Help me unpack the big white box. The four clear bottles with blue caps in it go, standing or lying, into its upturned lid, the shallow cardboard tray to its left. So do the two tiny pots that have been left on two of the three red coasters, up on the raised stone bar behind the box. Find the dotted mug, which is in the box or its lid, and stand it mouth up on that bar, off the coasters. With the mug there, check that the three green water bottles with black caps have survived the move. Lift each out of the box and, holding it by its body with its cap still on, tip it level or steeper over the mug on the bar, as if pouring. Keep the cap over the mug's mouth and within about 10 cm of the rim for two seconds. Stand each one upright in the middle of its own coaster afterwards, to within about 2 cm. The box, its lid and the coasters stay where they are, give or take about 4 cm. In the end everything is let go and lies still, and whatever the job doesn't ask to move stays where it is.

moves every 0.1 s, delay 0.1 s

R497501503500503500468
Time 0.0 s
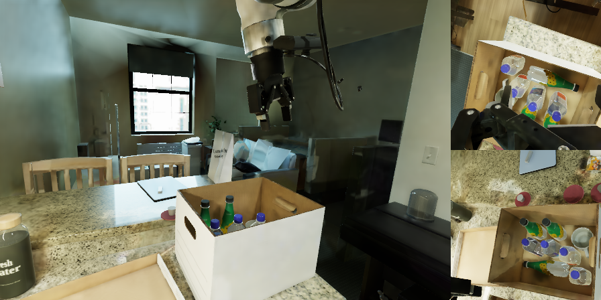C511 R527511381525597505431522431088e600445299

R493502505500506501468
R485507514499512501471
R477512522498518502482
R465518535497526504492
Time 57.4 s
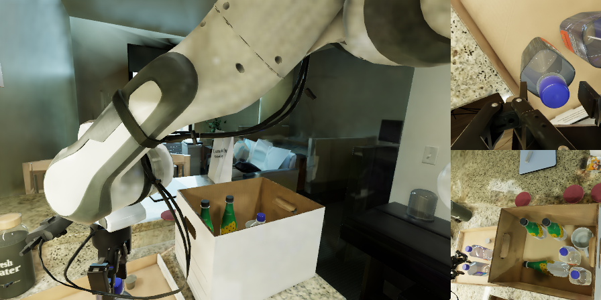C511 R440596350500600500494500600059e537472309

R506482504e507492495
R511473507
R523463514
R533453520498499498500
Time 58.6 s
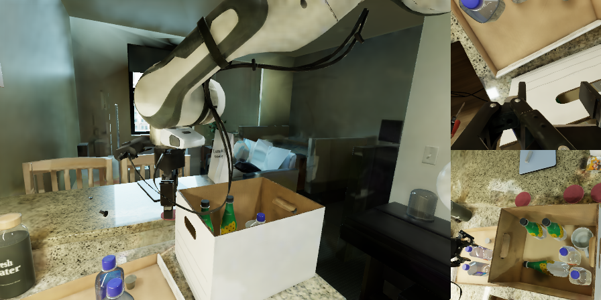C511 R464565382498600502487498599060e557455317

R578496541497487498500
R578504541498488498500
R577513541498490498500
R574518542499492499500
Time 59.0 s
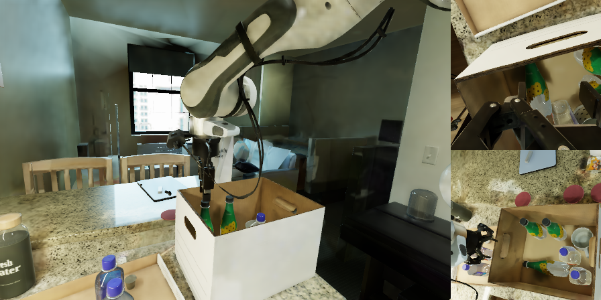C511 R482562396499600501477499597060e566451322

R573521543499494499500
R572522544500495499500
R569522543499496500500
R566524543499496500500
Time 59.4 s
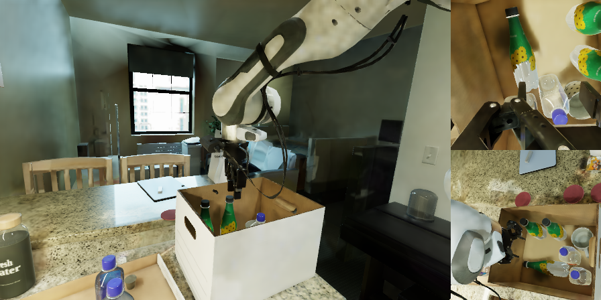C511 R504567412500600500472500596060e570451326

R558529538499497500500
R550533534500497500500e490509519
R538535525500497499500e487511518
R528534517500497499500
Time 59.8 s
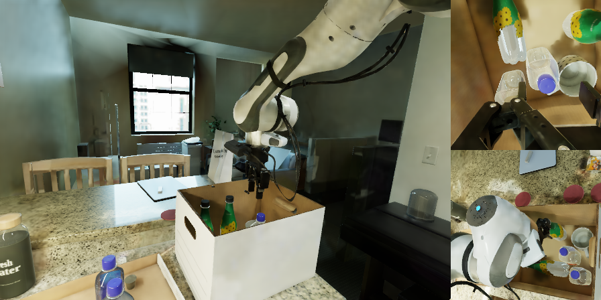C511 R524573427499600500470499595060e569452331

R515530507
R506525501
R501518497
R500512495
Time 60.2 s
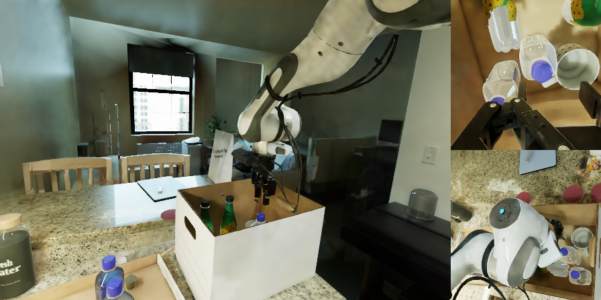C511 R530580432500600501469499595060e566455335

R501507496
R502505496
R502504496
R502504496
